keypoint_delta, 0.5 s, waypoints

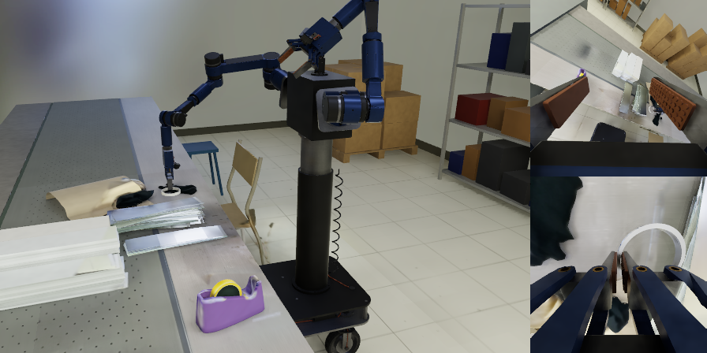R -446 792 2038, 0 100 0, 31 0 -95, 5. L 64 175 1415, -75 64 -17, -54 -43 73, 75. Base. Head 0 47. Camera 874, 0 34 94, 100 0 0

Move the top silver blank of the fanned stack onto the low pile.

R500500500502500495498500505 L500500500 B500476500
